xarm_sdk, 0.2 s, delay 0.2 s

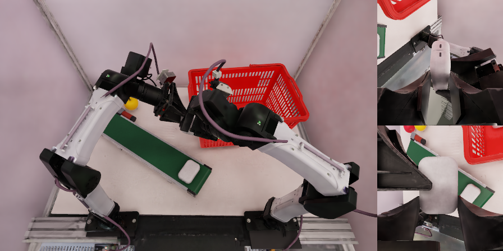R 213 -7 354, 69 37 -62, 1 -86 -50, 60. L 253 16 357, 1 -86 -52, 0 -52 86, 27. Camera -140 -8 872, 56 2 -83, 0 -100 -2
right.set_servo_cartesian([212.9, -7.5, 353.6, -141.1, -36.9, -25.5])
right.set_gripper_position(589)
left.set_servo_cartesian([252.5, 16.3, 356.7, 121.0, -0.2, 0.3])
left.set_gripper_position(269)

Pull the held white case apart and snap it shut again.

right.set_servo_cartesian([213.3, -7.9, 354.5, -141.0, -36.7, -25.4])
right.set_gripper_position(848)
left.set_servo_cartesian([253.8, 14.9, 356.8, 120.7, -0.7, 0.3])
left.set_gripper_position(0)
